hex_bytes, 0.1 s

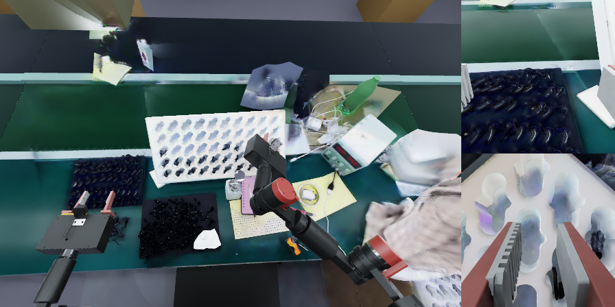R 166 608 307, 25 47 85, 77 44 -47, 19. L -377 606 97, -3 37 93, 100 3 2, 70. Base. Head 0 54. Camera 784, 4 93 38, 100 -5 0

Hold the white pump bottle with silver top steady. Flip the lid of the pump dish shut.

800800800800800800B7D800800800800800800000800800800800800
